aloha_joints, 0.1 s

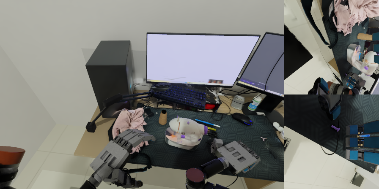R joints 114 -105 25 43 -55 -123 -68, 431 -420 36, -1 -8 -100, 19 98 -8, 32, tips -100 -65 136, -98 -110 135, -71 -124 130, -46 -141 127. L joints -121 -86 13 105 70 -70 72, 344 23 155, 0 -42 -91, 99 -10 5, 145, tips -105 36 147, -158 206 126, -127 221 126, -95 235 127. Torso joints 525. Base. Camera 128 1 743, 75 1 -66, 0 -100 -1
[-2.110, -1.503, 0.229, 1.827, 1.218, -1.219, 1.250, 1.00, -0.105, 0.036, 0.147, -0.158, 0.206, 0.126, -0.127, 0.221, 0.126, -0.095, 0.235, 0.127, 1.988, -1.839, 0.432, 0.753, -0.968, -2.143, -1.193, 0.23, -0.100, -0.065, 0.136, -0.098, -0.110, 0.135, -0.071, -0.124, 0.130, -0.046, -0.141, 0.127, 0.525, 0.000, 0.000, 0.000]

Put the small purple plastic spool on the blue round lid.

[-2.110, -1.503, 0.229, 1.827, 1.218, -1.219, 1.250, 1.00, -0.104, 0.036, 0.147, -0.158, 0.206, 0.126, -0.127, 0.222, 0.126, -0.095, 0.234, 0.127, 1.966, -1.825, 0.431, 0.755, -0.971, -2.132, -1.170, 0.24, -0.100, -0.065, 0.136, -0.098, -0.110, 0.135, -0.071, -0.124, 0.130, -0.046, -0.141, 0.127, 0.525, 0.000, 0.000, 0.000]
